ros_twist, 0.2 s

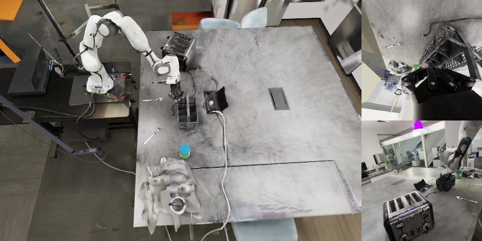R 597 -305 174, 6 -58 -81, 92 35 -18, 3. Camera 551 -1101 1447, 4 45 -89, 100 -9 0

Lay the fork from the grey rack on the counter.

twist: {linear: {x: -0.015, y: -0.025, z: 0.188}, angular: {x: 0.00, y: 0.00, z: 0.00}}
gripper: {position: 0.000}
